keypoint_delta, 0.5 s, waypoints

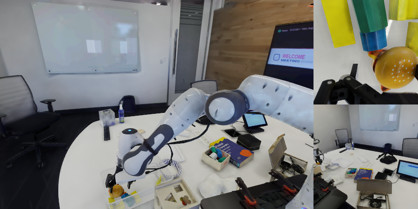R -169 699 580, -16 99 -7, -88 -17 -44, 88. Camera 720, 1 36 93, 100 -3 0

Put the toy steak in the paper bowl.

R536491520540484519537522518
